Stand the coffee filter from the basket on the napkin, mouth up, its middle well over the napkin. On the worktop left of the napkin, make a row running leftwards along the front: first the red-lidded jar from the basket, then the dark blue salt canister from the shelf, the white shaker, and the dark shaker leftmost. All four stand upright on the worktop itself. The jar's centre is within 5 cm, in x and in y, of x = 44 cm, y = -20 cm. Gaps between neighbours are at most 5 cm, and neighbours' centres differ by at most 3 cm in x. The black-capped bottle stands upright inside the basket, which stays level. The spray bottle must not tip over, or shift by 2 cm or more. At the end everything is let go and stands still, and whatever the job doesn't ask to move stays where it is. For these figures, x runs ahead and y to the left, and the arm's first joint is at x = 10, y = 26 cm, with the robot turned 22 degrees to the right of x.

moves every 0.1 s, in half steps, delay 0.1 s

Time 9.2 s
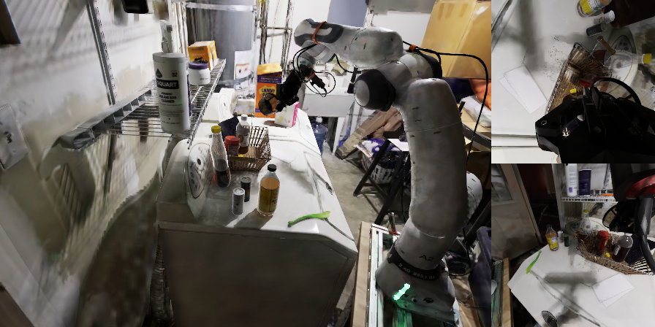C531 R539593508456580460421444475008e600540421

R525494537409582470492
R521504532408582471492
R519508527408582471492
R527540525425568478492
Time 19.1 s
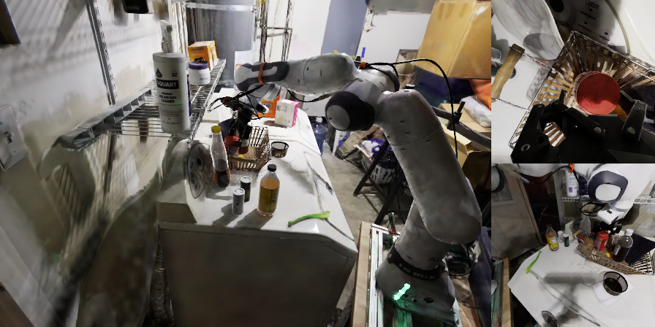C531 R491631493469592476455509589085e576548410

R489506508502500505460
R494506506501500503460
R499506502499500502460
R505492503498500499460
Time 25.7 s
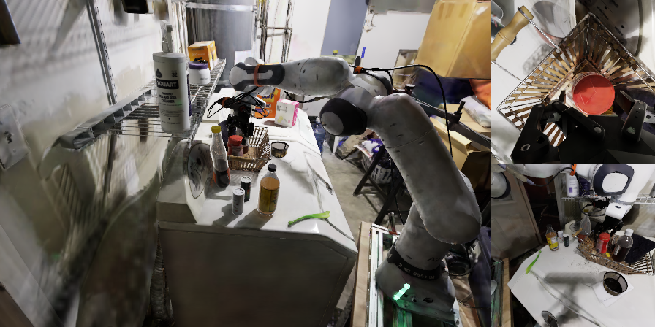C531 R494631497483597480433503574085e574553413

R498502499502504505500
R498500499502504505500
R498500499502504505500
R498500499502504505500
R498502495500504504460
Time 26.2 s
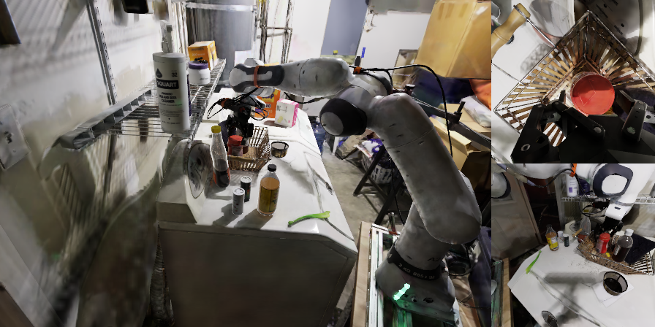C531 R494631498483597482433502574085e574553412

R499500490498502503460
R497498489498502503460
R496496491498502503460
R495476493498500503460
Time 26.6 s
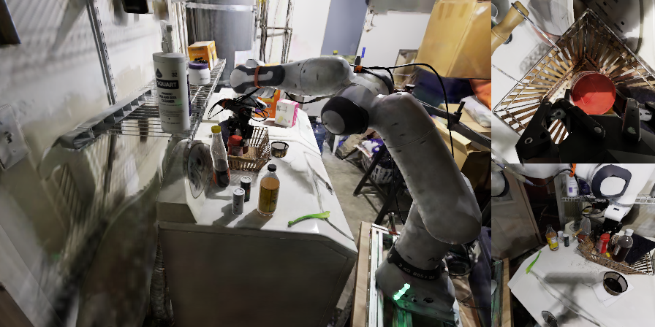C531 R494632498482597482434502575071e575551412

R494456494498500503460
R494408494498500503460
R495364493
R498348495
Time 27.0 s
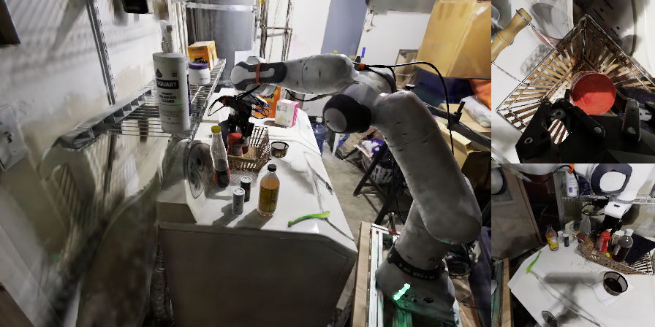C531 R494627497480596483434500575071e576550411

R503350499
R507388504498502495490
R507426508499504493490
R507466508499504490490
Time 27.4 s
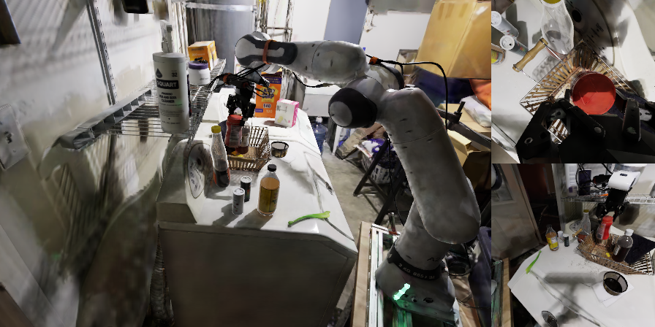C531 R493606496477596482433498574071e579547411

R505488507499502490490
R502500508500502491490
R501504510500502491490
R502504508500502491490
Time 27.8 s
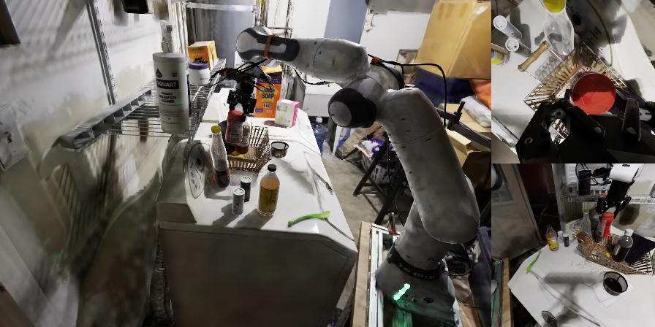C531 R493603496478596481433499574071e579547412

R502500508500502491490
R499496511
R492486509
R489478508
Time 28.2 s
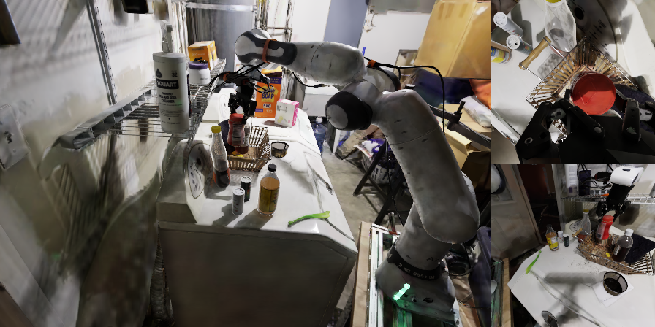C531 R495606496482596480434503575071e578550414

R487474502
R491478500
R495488497
hold
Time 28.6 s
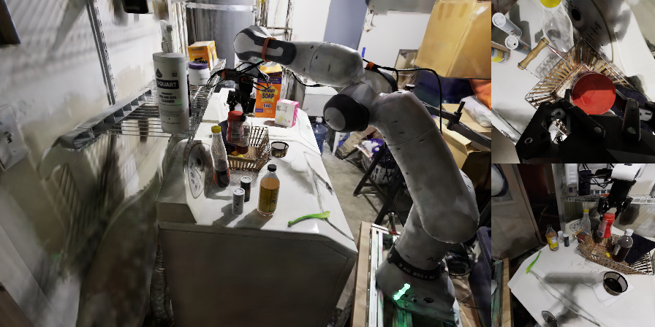C531 R494603497482597482434502575071e578551415

R501504498
R503506499
R503504499
R501502498
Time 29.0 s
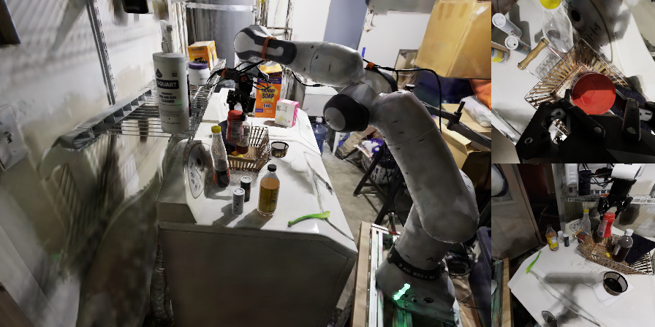C531 R494603497481597482434501575071e578551415

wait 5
R516494495499502502490
R533488494499506502490
R578472489502512501490
R613454483503518502490
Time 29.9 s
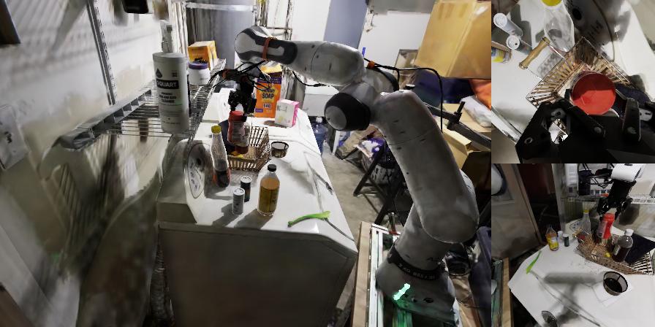C531 R496603497482596481435503576071e579549414

R645440474503522502490
R664434462500526504490
R674438456499528506490
R673448453499530506490
